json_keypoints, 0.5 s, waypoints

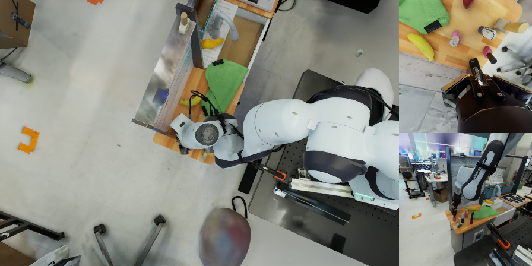R 673 161 84, 28 13 -95, -43 90 0, 15. Camera 584 162 1259, 2 -5 -100, -91 -42 0
{"arm": {"points": [640.0, 145.4, 198.5, 681.0, 145.4, 84.3, 665.8, 177.5, 84.3]}}

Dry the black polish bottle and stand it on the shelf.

{"arm": {"points": [619.2, 74.8, 285.0, 657.7, 75.0, 170.9, 652.7, 94.4, 171.0]}}
